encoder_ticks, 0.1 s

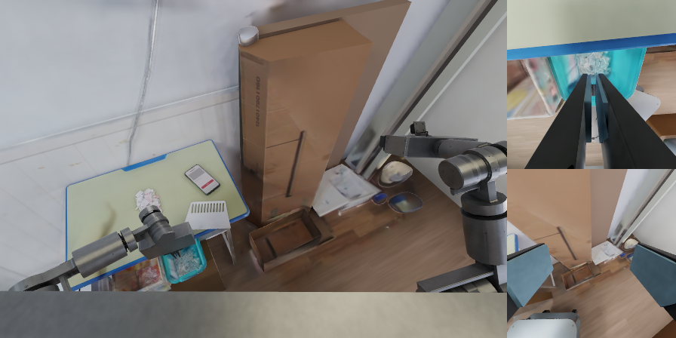R joints 129 -88 70 104 -1 -93 -159, 542 -399 374, 76 0 -65, -1 -100 -2, 82. L joints -102 -87 143 -71 -12 77 -71, 362 272 6, 0 1 -100, 35 -94 -1, 4. Torso joints 111. Base. Camera 73 0 851, 62 0 -79, 0 -100 0
3512,1051,2847,3233,2031,987,240,82,885,1055,3679,1238,1915,2926,1246,4,111,0,0,2048

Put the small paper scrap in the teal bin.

3512,1051,2847,3233,2031,987,240,82,886,1048,3680,1264,1920,2905,1246,1,111,0,0,2048
